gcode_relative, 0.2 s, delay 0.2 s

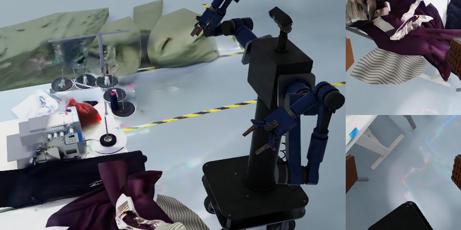R 246 -513 463, 56 -4 -83, -55 -76 -34, 75. L 326 530 471, 78 -1 -62, 30 -87 39, 75. Base. Camera 881 1619 1417, -19 -80 -56, -97 23 0

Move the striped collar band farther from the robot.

M100 (base) 9.7 0.3 -0.4
